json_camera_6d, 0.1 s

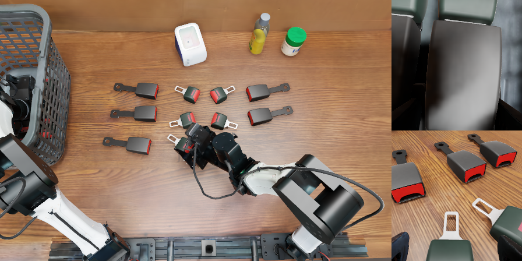R -32 32 868, -74 -32 58, 56 -78 28, 72. L -491 -68 892, -2 -9 100, 99 -13 0, 59. Camera 888, 1 -35 -94
{"right": {"position": [-0.032, 0.032, 0.868], "rotation": [-0.362, -0.539, -0.761, 0.562, -0.777, 0.284], "gripper": 0.072}, "left": {"position": [-0.491, -0.068, 0.892], "rotation": [-0.128, -0.987, -0.096, 0.992, -0.129, 0.003], "gripper": 0.059}}

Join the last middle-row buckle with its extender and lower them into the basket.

{"right": {"position": [-0.032, 0.032, 0.868], "rotation": [-0.362, -0.538, -0.761, 0.561, -0.778, 0.283], "gripper": 0.073}, "left": {"position": [-0.494, -0.082, 0.861], "rotation": [-0.098, -0.983, -0.158, 0.994, -0.105, 0.039], "gripper": 0.060}}
